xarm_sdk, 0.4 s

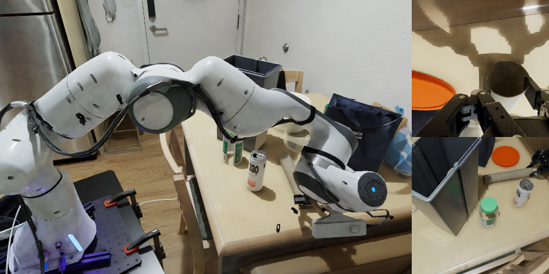R 669 -293 32, 32 54 -78, -87 50 -1, 46. Camera 71 -614 683, 45 69 -56, 84 -54 0
arm.set_servo_cartesian([668.9, -292.8, 32.0, -179.6, 38.7, -119.6])
arm.set_gripper_position(441)

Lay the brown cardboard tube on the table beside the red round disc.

arm.set_servo_cartesian([677.1, -295.1, 30.7, -177.2, 41.6, -118.0])
arm.set_gripper_position(438)
